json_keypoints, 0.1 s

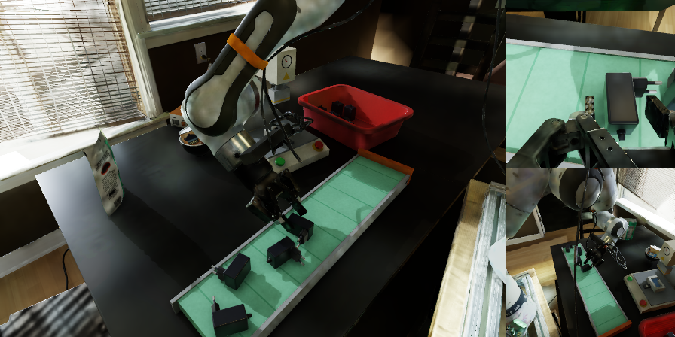R 402 105 73, -78 -2 -63, -2 100 -1, 52. Camera 191 502 535, 51 -63 -59, -80 -60 -4
{"arm": {"points": [495.3, 107.2, 149.0, 402.8, 68.8, 73.7, 401.5, 141.2, 73.1]}}

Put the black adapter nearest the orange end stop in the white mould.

{"arm": {"points": [496.8, 105.8, 148.2, 405.0, 70.4, 71.4, 404.5, 139.0, 71.1]}}
